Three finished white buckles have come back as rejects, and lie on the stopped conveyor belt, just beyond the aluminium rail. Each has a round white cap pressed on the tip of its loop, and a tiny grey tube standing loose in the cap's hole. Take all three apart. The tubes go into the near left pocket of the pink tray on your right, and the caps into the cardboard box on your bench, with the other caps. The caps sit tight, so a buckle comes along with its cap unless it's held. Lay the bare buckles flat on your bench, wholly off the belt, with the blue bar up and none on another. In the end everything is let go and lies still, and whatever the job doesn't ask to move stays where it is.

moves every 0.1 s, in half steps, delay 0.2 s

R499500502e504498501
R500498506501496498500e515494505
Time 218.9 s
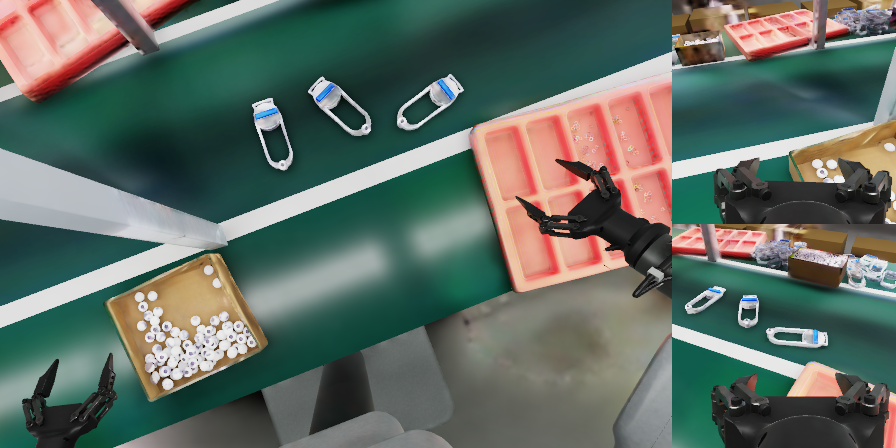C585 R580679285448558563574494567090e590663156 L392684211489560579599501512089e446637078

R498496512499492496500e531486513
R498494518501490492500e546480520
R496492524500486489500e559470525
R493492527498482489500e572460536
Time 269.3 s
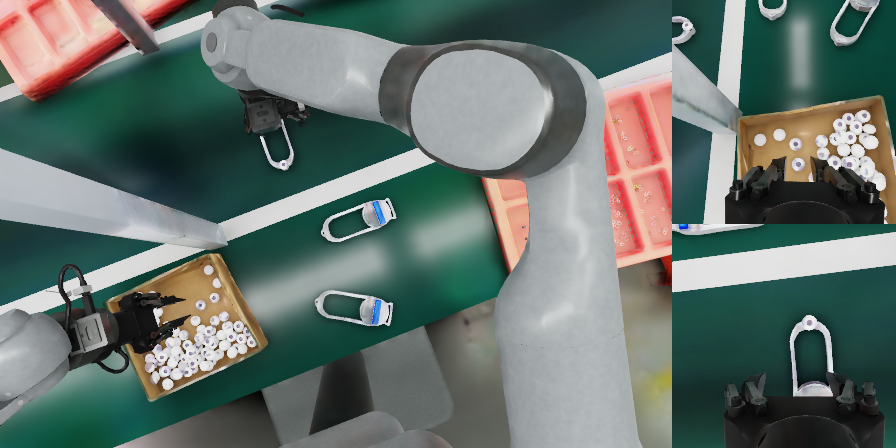C585 R469706316501600500404501471072e534579275 L430695229533594512536499407029e368565168

R485512499
hold
hold
hold
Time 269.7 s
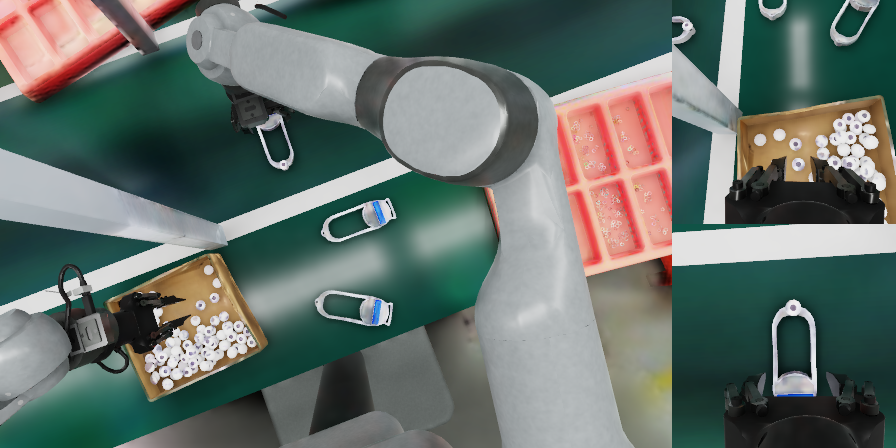C585 R463709318499600500406499467072e530586275 L430695228533594512536499407029e368565168

R500514500500498500500
R502530501500496500500
R503538497
R501536496
R501526498e506532502
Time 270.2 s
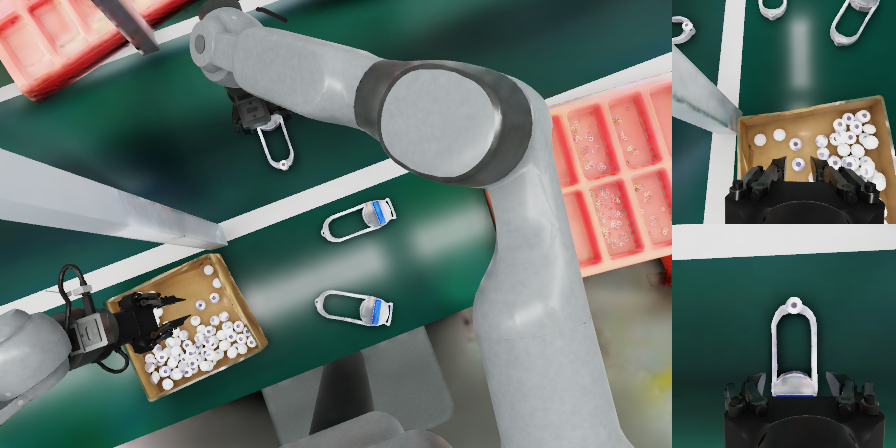C585 R463712318499600500406499466072e530588275 L430695228533594512536499407029e368565168

R501518498e509528503
R499510496497500501460
R502504501500500500460
R501500503500502500460
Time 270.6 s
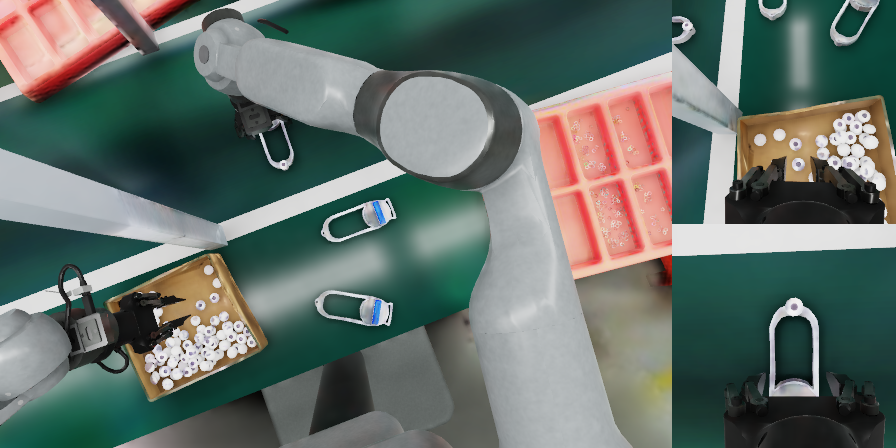C585 R463717317499600500406499465067e530593275 L430695228533594512536499407029e368565168

R500500500500500500460
R500500500500500500460
R500502500500500500460
R500482500
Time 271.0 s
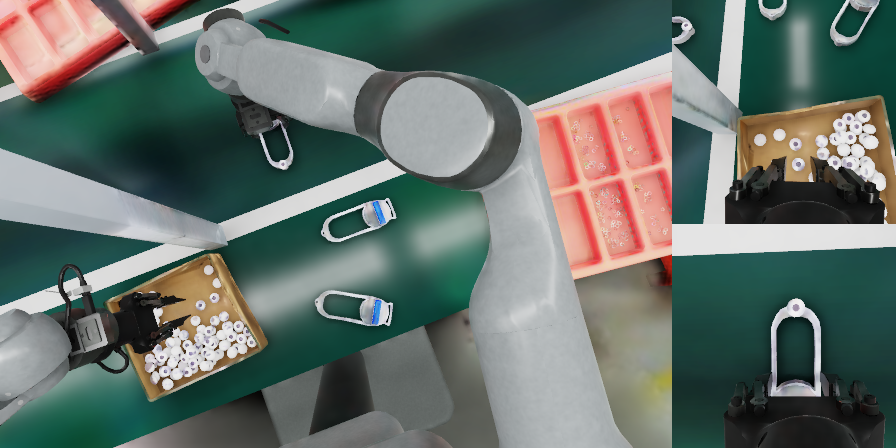C585 R463717318499600500406500465055e530593276 L430695228533594512536499407029e368565168

R500460500
R512438489499510502490
R526428475502520501490
R554452449502538501490
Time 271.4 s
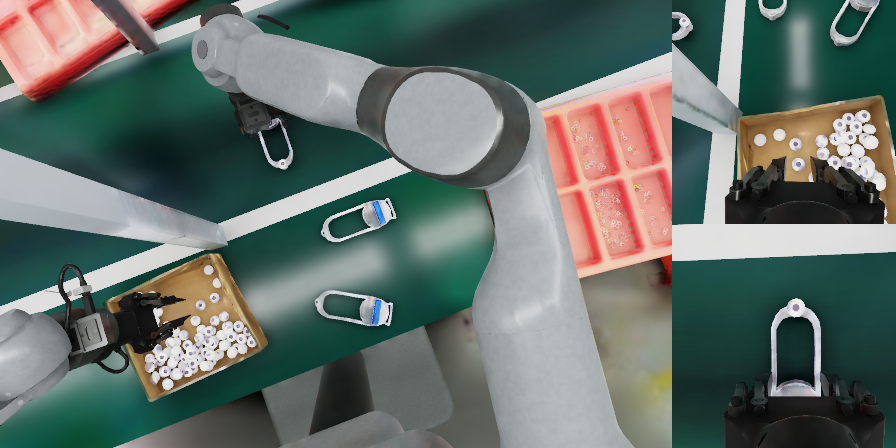C585 R464713317500600500406500467055e532590276 L430695228533594512536499407029e368565168

R570480427499550502490e602464506 Le506488508
R587498414496552499490e606480501 L520500505501500498500e506492519
R583498415497554501490 L541500510501502496500
R581494414497554501490 L575502516503502492500
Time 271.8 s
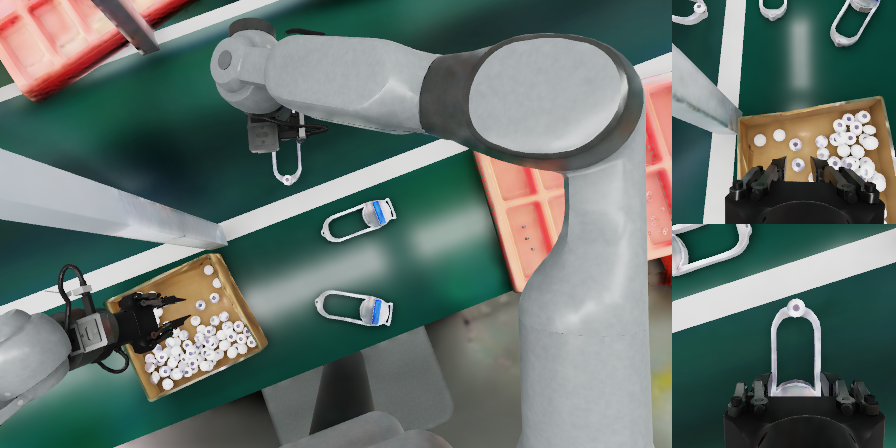C585 R474706306500600501400500496055e547581277 L430695229533594512536499407029e369565169

R584496413497554501490 L594502522504500489500
R585498415498554499490 L608502523505502487500
R584500413498554499490 L610504524505502487500
R581500414497554501490 L613504523505502487500
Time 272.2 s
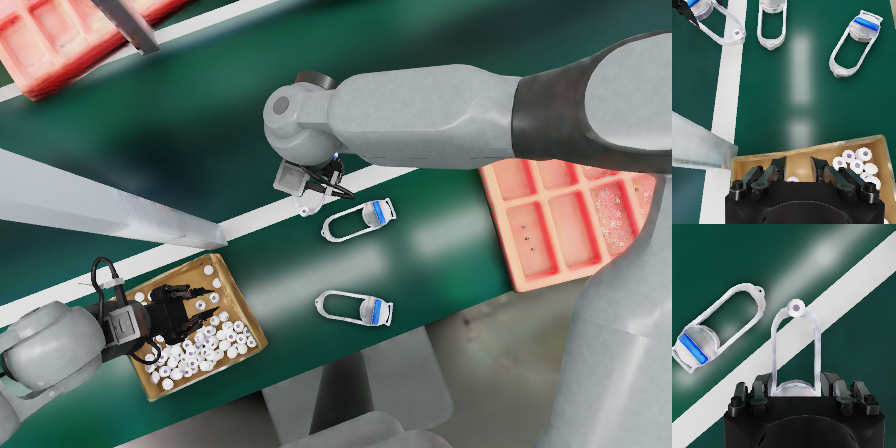C585 R490705290500600502407499536055e566579275 L445695233538591515537500407029e370567178

R582500412497554501490 L613504523504502489500
R584500413497556501490e588504465 L613506523505502487500e524552572
R580500409497554501490e525422471 L612510526505502487500e527560569
R580510418498552499490 L607522527503500486500
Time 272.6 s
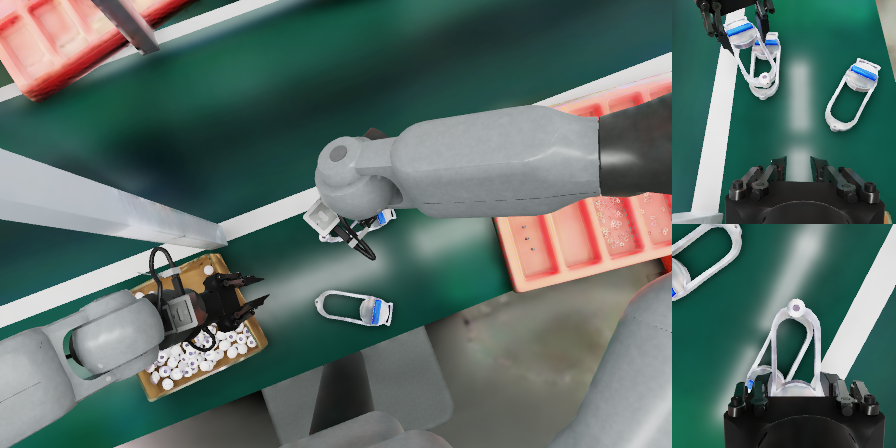C585 R506705273500600502429499571055e582578270 L468696238546587518536500407029e375574193

R589514434502550494490e463398485 L609528528505500487500
R569536454502530494490e470462500 L598542524504500489500
R540554471499514496490 L593548520501500490500
R521552482499508497490 L566542517501498492500
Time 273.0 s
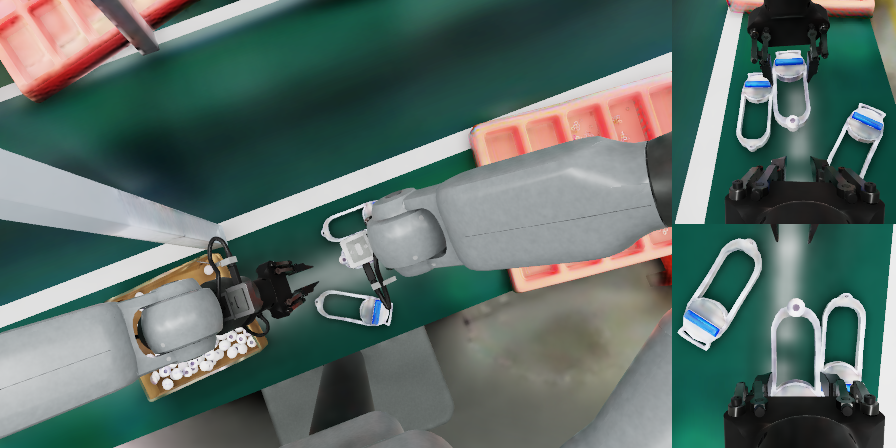C585 R519708258498600501459498591055e582566266 L490700244554582520536500407029e382587207

R513542486e459510520 L548532515502500494500e524552523
R507522492e462494512 L522518510e510530508
R511508500 L509506503
R506502502
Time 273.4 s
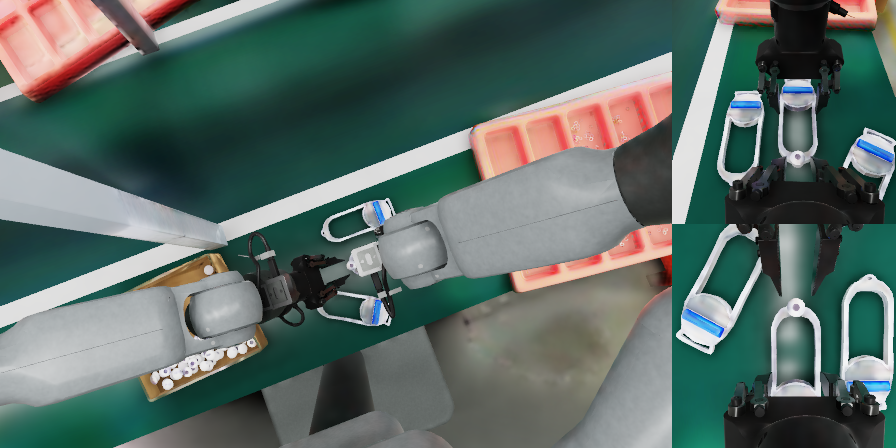C585 R523717255499600501465499594055e578568269 L502708246558579521535499406029e388598215

R506502502
R506502502
R504502501
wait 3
L508512501
L514522503
L515528501
L510528501
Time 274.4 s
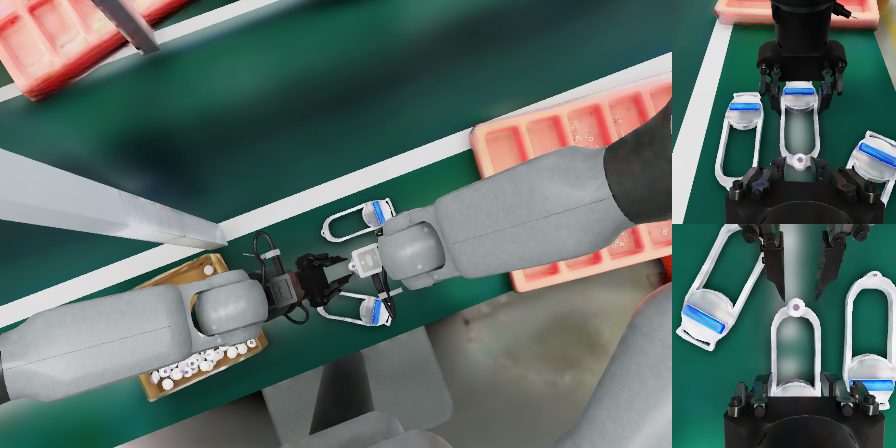C585 R523717255499600501464499593055e576567269 L504710247558579521536499407029e390600216

L504522499
L500516500
L500510500500500500492
L500506500500500500492
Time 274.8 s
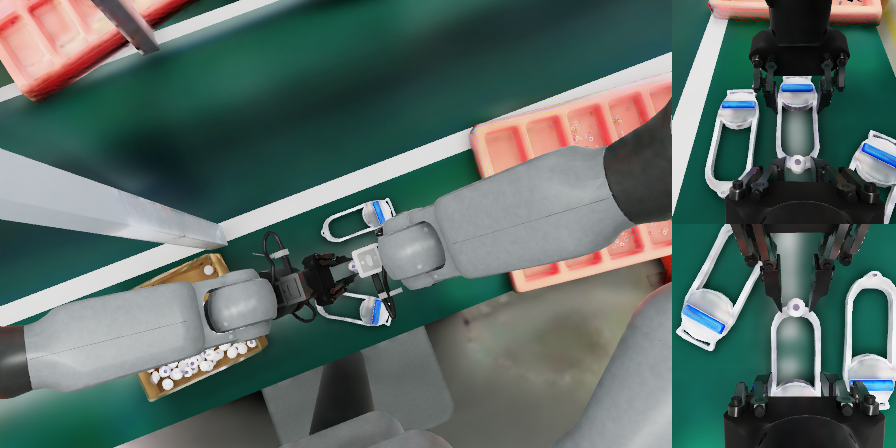C585 R523717255499600501464499593055e576567269 L506714247558578521536499407029e392603218

L498502499500500500484
L498502499500500500486
L498502499500500500488
L498502499500500500489
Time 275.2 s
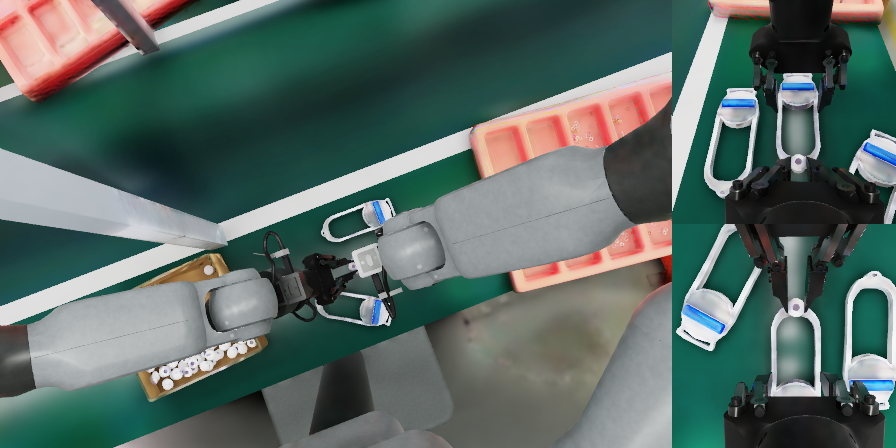C585 R523717255499600501464499593055e576567269 L506715247558578521536499407018e392604218

L498498499500500500493
L498494499500500500493
L498486499500500500493
L498478499
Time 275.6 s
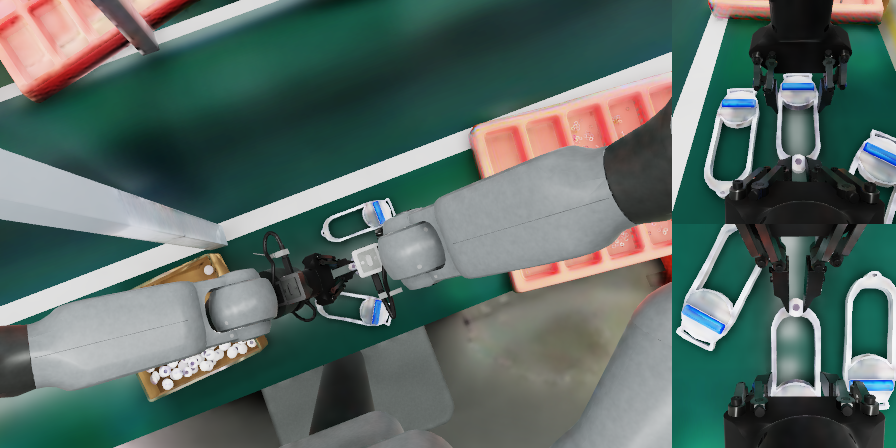C585 R523717255499600501464499593055e576567269 L506715247558578522536499407016e392604218

L498472499
L498468499
L500476500
L502488501
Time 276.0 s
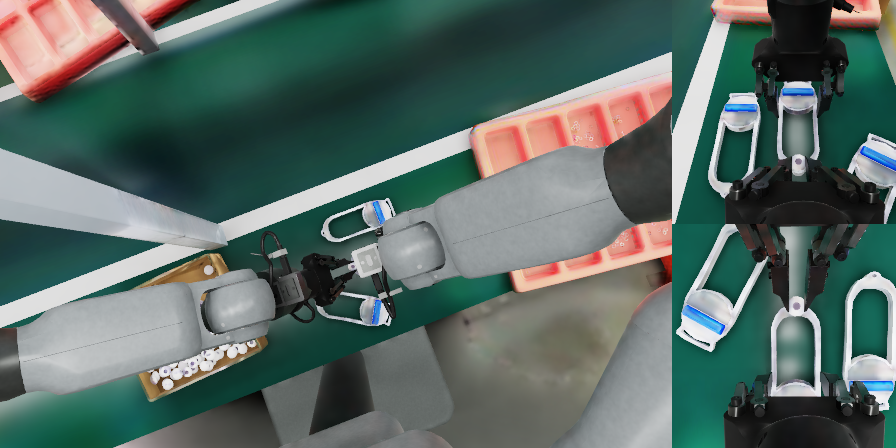C585 R523717255499600501464499593055e576567269 L505711247558578522536499407016e391602217

hold
hold
hold
hold
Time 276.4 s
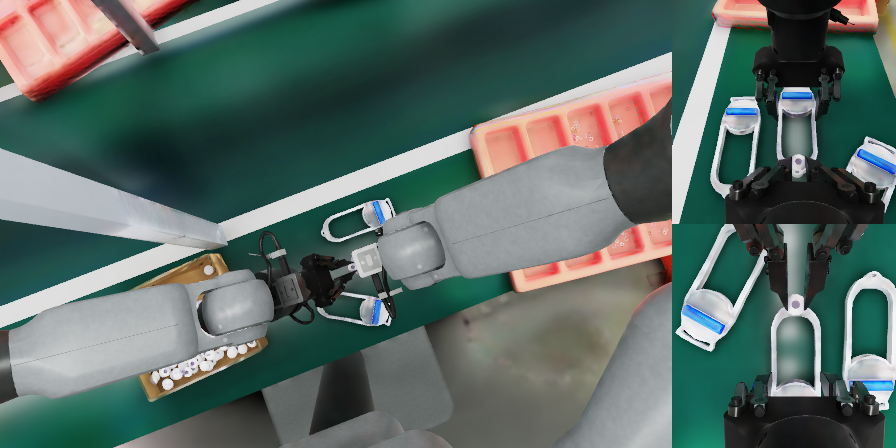C585 R523717255499600501464499593055e576567270 L505709247558578522536499407016e390600216

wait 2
R502500501501500498514 L488478498499500502490
R502500501501500498514 L474456495
R506488502498500499513e468462495 L452438492501500504490
R506472500498500499505e464440487 L434434483497500508490
R515450512 L416454479497500509490
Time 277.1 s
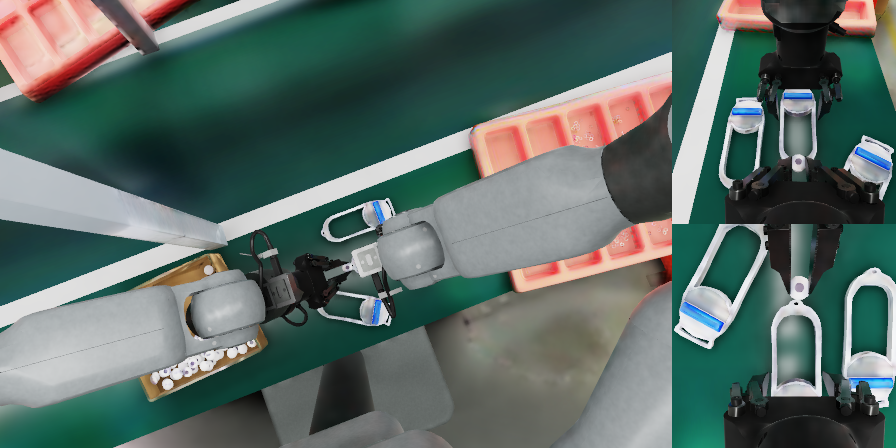C585 R524717255500600500465500594065e575566269 L501703247557579521536499407016e387595213

R514440507 L402478476497500509490
R513434511e494412456 L395496474496500511490
R513434511e484406450 L394500476496500511490
R519444513 L394502476496500511490
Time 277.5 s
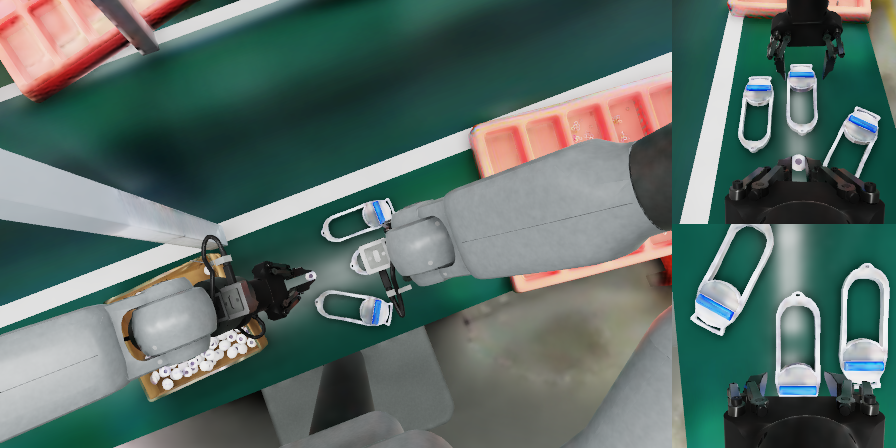C585 R527709255501600499465501594068e573554265 L483695242552583519536499407016e378583201

R512456508 L394502476496500511490
R503476503e479460476 L396502476496498511490
R497490501e466470488 L393502478497498509490
R504496501 L393502478497500509490
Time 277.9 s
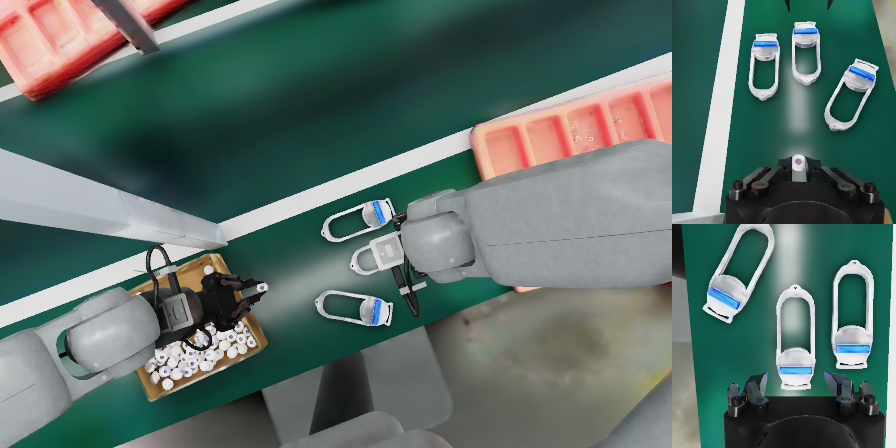C585 R529699257500600500465500594068e572542257 L462695237545588516535499406016e371576186

L391502479496498511490
R497498497 L393502479496498511490
R497498497e478488497 L393504479496498511490
R497498497e476488496 L406530484499498510490e489512454
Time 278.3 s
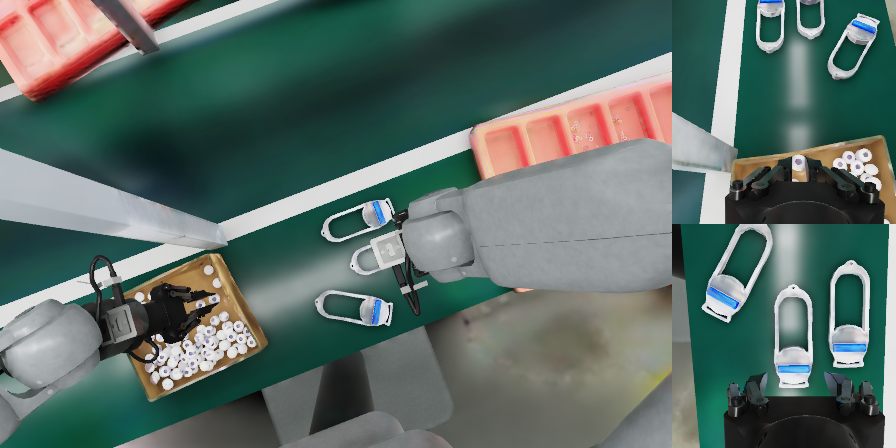C585 R530698258501600501464500593068e568539256 L440695232539591513535499406016e367572172

L420554487499498508490e490526475
L456576487
L481582493
L496566494
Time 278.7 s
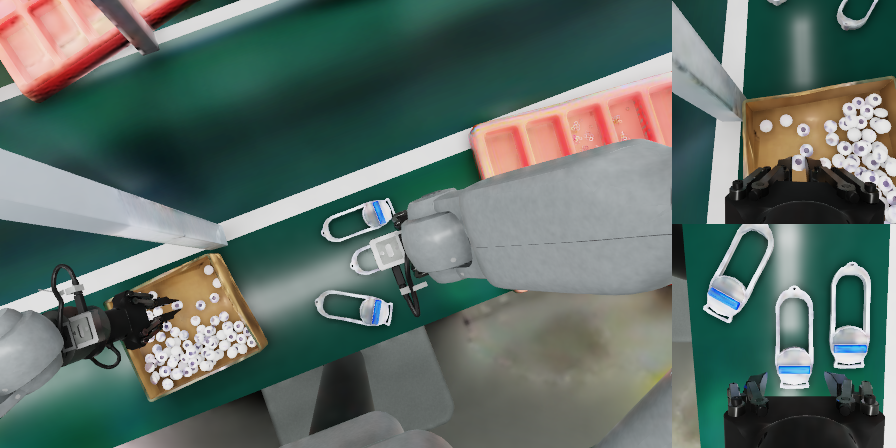C585 R530698257501600501464500593068e565538256 L423702229533593513536500407016e365573164

L497546497
L498524499500500500514e497520508
Re486494497 L498510499500500500513e498514499
Re486494497 L499484502500500500511
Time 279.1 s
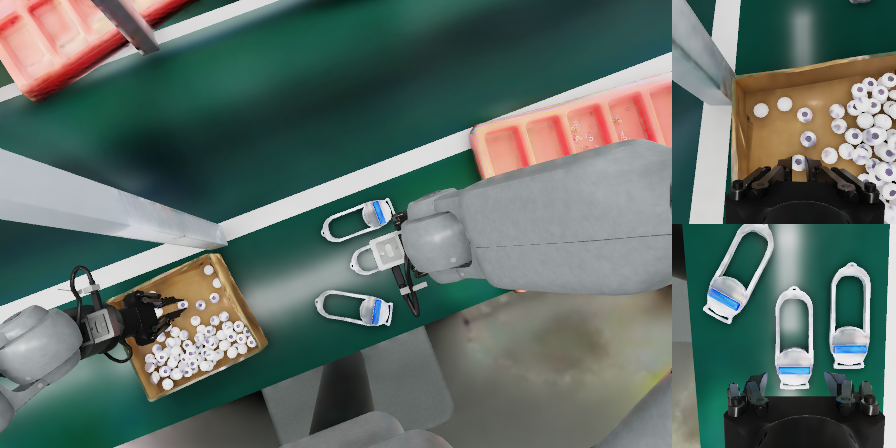C585 R529698257501600500464500593068e565537256 L422713228533594512536500407017e365578169

L498464499
L499436502
L500422500
L501426503e497486448
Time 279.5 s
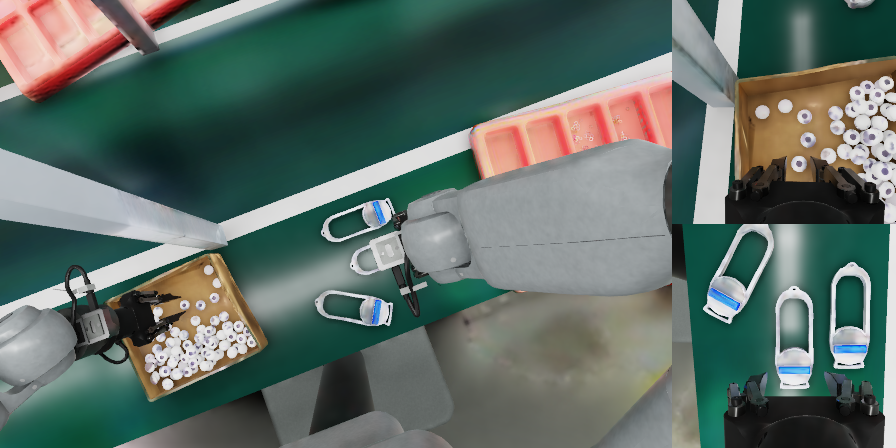C585 R529698257501600501464500593068e563537256 L422708228533594512536499407029e365577166

L502440501e498494457
L501468503
L501490504
hold
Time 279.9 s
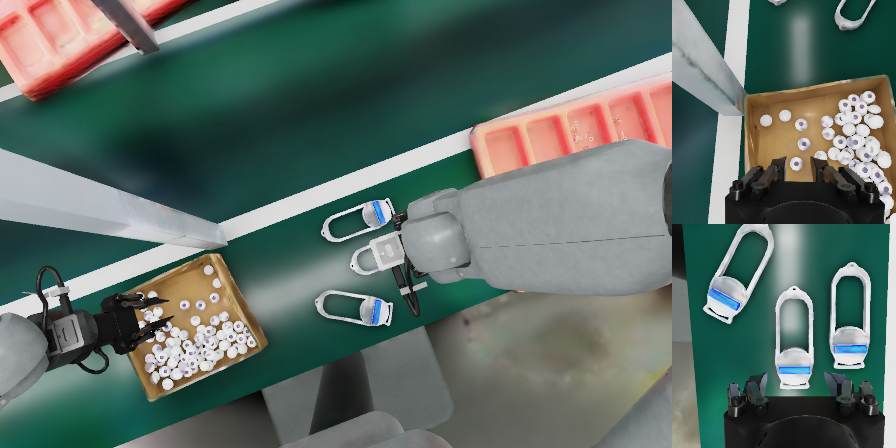C585 R529698257501600500464500593068e563537256 L422695228533594512536499407029e364574157

hold
hold
hold
hold
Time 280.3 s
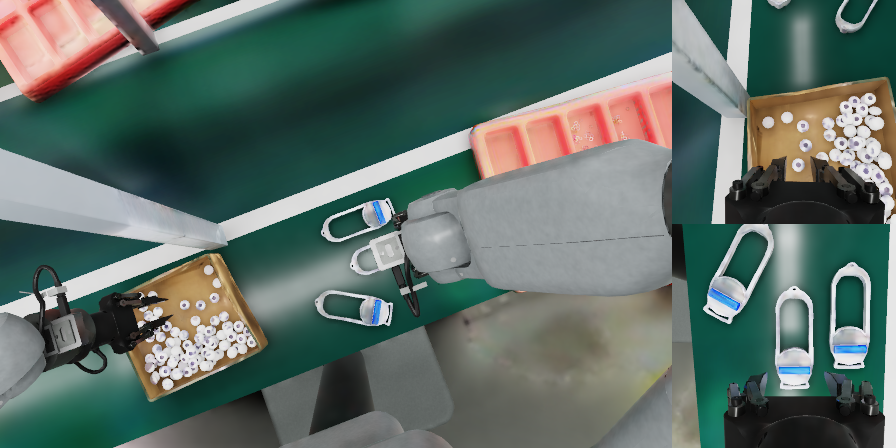C585 R529698257501600500464500593068e563537256 L422695229533594512536500407029e365574157

hold
hold
hold
hold
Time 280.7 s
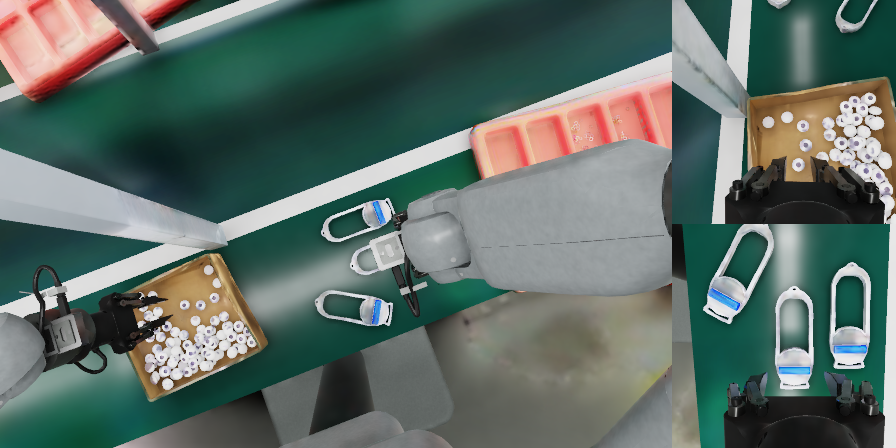C585 R529698257501600500464500593068e563537256 L422695229533594512536500407029e365574157

hold
hold
hold
hold
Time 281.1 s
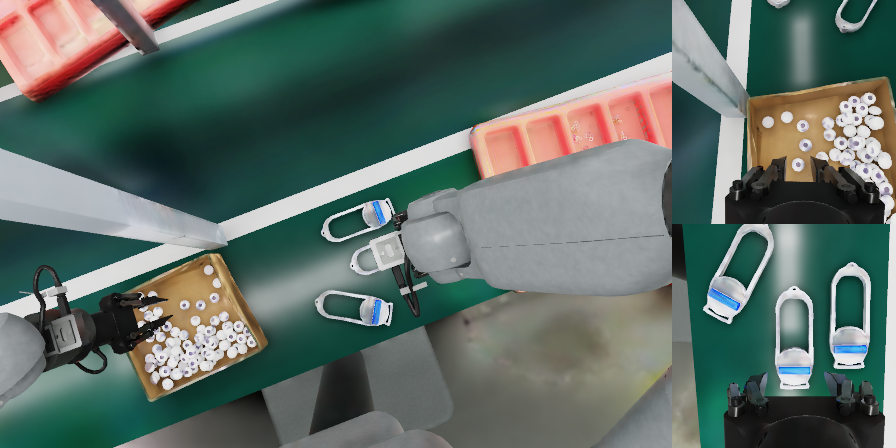C585 R529698257501600500464500593068e563537256 L422695228533594512536500407029e365574157

done
